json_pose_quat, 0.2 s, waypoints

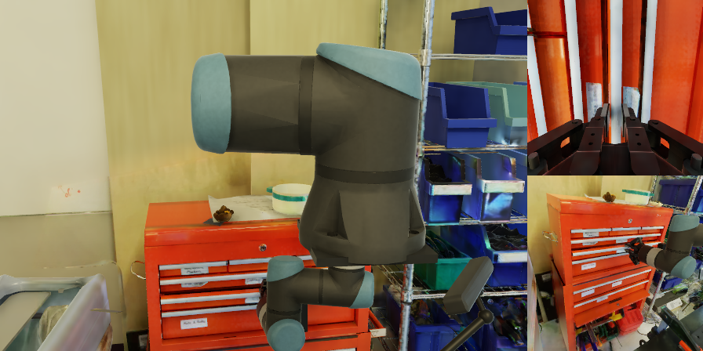R 625 62 134, 98 8 -16, -16 -1 -99, 13. Camera -561 170 731, 97 -9 -23, -9 -100 0
{"arm": {"position": [0.625, 0.062, 0.134], "rotation": [0.478, -0.557, 0.518, -0.440], "gripper": 0.013}}

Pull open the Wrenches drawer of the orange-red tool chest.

{"arm": {"position": [0.601, 0.060, 0.136], "rotation": [0.479, -0.557, 0.517, -0.440], "gripper": 0.000}}
